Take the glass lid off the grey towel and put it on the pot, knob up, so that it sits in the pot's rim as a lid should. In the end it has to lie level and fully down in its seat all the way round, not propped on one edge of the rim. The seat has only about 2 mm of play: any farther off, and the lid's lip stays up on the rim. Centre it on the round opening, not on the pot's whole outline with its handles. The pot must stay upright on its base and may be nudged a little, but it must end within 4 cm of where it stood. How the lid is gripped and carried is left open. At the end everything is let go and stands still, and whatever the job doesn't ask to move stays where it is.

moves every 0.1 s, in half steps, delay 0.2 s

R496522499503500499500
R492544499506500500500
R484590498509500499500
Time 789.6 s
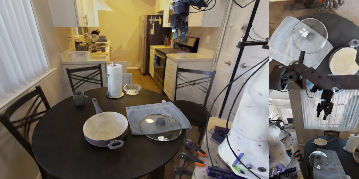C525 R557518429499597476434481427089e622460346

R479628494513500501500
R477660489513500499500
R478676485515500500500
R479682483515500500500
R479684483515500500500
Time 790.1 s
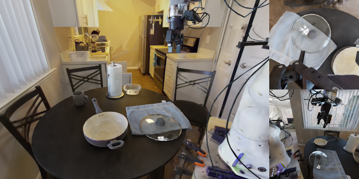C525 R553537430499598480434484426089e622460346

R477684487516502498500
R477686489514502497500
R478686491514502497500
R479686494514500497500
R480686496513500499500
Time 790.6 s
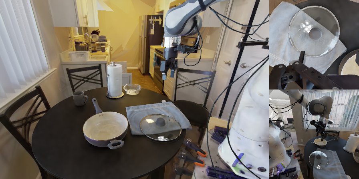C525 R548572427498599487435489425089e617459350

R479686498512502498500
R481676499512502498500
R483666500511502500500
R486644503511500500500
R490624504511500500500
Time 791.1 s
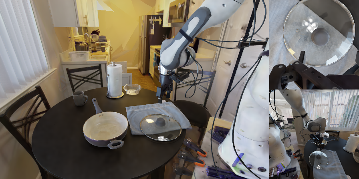C525 R545606426499600495435496424089e600461362

R493594506506498500500
R493570506
R493540508
R492518514
R494504515
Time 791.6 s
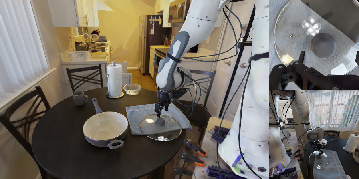C525 R544626424501600499435500424089e582467373

R495498513
R496496511
R496496509
R497498507
R498498506
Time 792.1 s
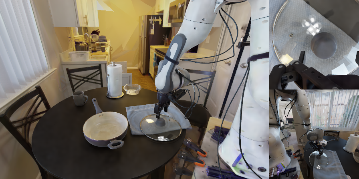C525 R544628425500600499435500424089e580468375

hold
hold
hold
hold
R500520500
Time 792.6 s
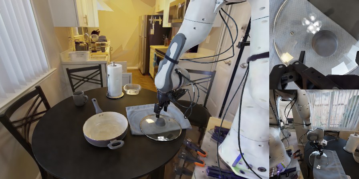C525 R543627426499600499435499424089e580469375

R499538502
R501558503
R503570503
R502566505
R500556506
R498536506
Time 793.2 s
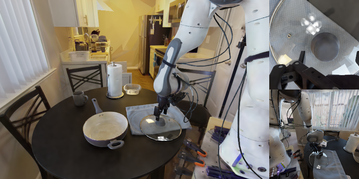C525 R543634426499600500435499424089e577472379

R496520505
R497510503
R499504504
hold
hold
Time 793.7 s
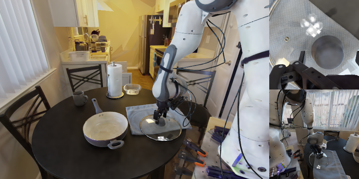C525 R543639426499600499435499424089e573476384

hold
hold
hold
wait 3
R498498499500500500460
R498498499500500500460
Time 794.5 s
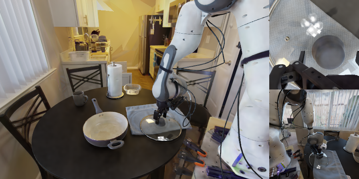C525 R543640427499600499435499424089e573476384

R500498500500500500460
R501500498500500500460
R501500498500500500460
R501500498500500500460
R501500498501500498460
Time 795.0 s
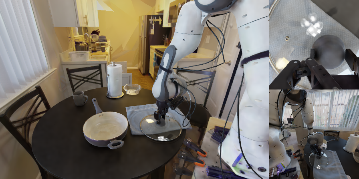C525 R543640427499600500435499424056e573476384

R501500498501500498460
R501500498501500498460
hold
hold
hold
hold
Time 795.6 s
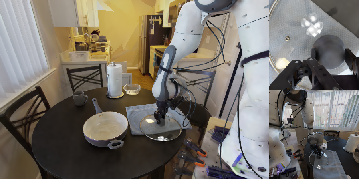C525 R543640427499600500435499424055e572476384

R501478498
R501456498
R501408498
R501362498
R481320494
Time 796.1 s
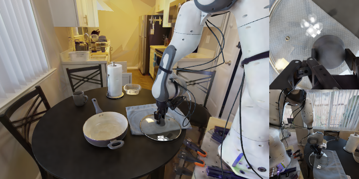C525 R543639427501600500436501423055e573475381

R461294484498502506490
R419314470497504507490
R388344462499504508490
R358392463
R338432468
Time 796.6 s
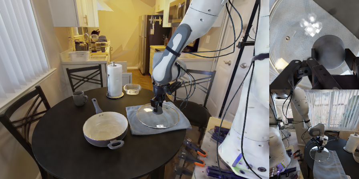C525 R535615427501600500435501424055e585465369

R327462474
R322478481
R316488487
R312492490
R314494491
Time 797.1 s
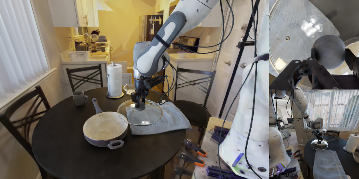C525 R506604418498600501436500423055e581465364

R316494491
R331500493
R345504494
R373512499
R396518502
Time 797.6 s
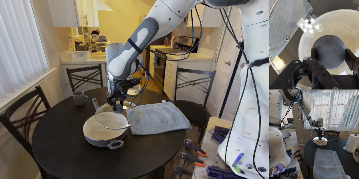C525 R475606413499600502436501423055e563475366

R427520505
R451518509
R470504510
R482490508
R486478507
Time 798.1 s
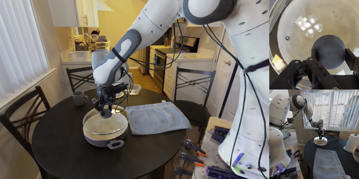C525 R460614412499600502436501423055e552485367

R489472506
R491472505
R492472503
R496476505
R499482504
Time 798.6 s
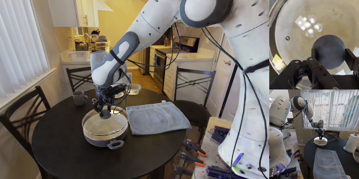C525 R459614412500600502435501424055e550487368

R502488501
R505494498
R504496495
R504498495
R504498495
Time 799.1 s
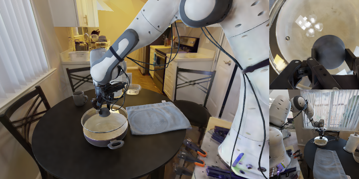C525 R458612413499600500434500425055e551487369

R505500498
R505500498
R507500499
R504500500
hold
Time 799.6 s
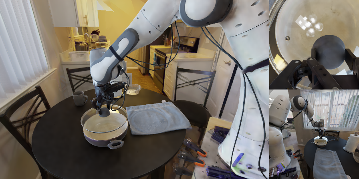C525 R458612413499600500434500424055e551486369

hold
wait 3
R500514500
R499528497
R500540496
R495548496
